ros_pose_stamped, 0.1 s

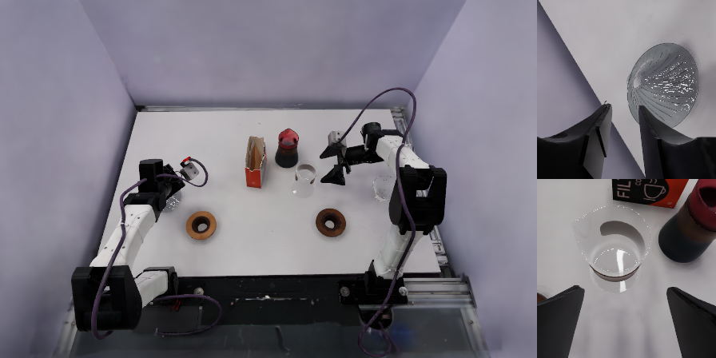R 374 -175 126, 7 90 -43, 100 -6 5, 83. L 310 358 122, 71 12 -70, -53 -57 -63, 26. Camera -164 13 953, 51 -1 -86, -1 -100 0
right_pose: {position: {x: 0.3745, y: -0.1746, z: 0.1263}, orientation: {x: -0.605, y: -0.592, z: -0.403, w: 0.349}}
right_gripper: {position: 0.0832}
left_pose: {position: {x: 0.3099, y: 0.3580, z: 0.1217}, orientation: {x: -0.828, y: 0.403, z: -0.318, w: 0.224}}
left_gripper: {position: 0.0263}

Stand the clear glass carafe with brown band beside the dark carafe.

right_pose: {position: {x: 0.3746, y: -0.1746, z: 0.1262}, orientation: {x: -0.604, y: -0.593, z: -0.403, w: 0.348}}
right_gripper: {position: 0.0836}
left_pose: {position: {x: 0.3095, y: 0.3577, z: 0.1210}, orientation: {x: -0.829, y: 0.403, z: -0.315, w: 0.225}}
left_gripper: {position: 0.0275}
